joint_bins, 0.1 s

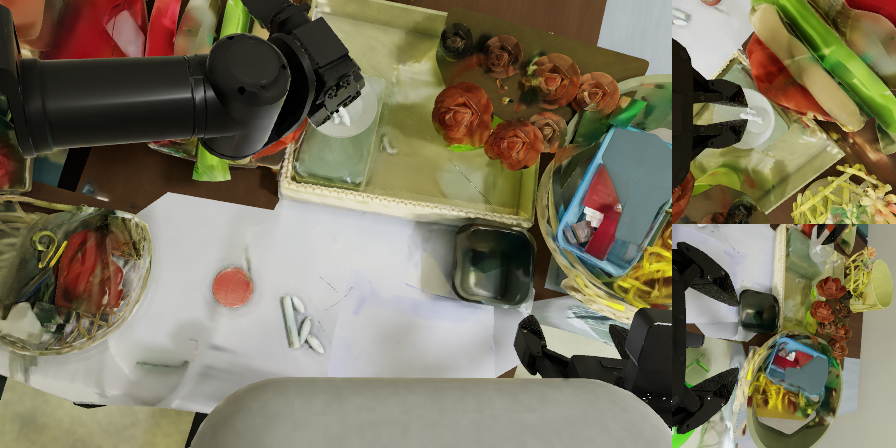R joints 37 -8 -3 -160 -5 82 7, 272 -221 182, 57 10 -81, 16 -99 -1, 92. L joints -66 40 -94 -96 158 -25 61, 481 132 122, 19 -4 -98, 76 -62 17, 17. Camera 161 43 955, 19 5 -98, 27 -96 0

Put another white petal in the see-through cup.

128 128 128 128 128 128 128 255 122 134 131 114 129 123 137 66
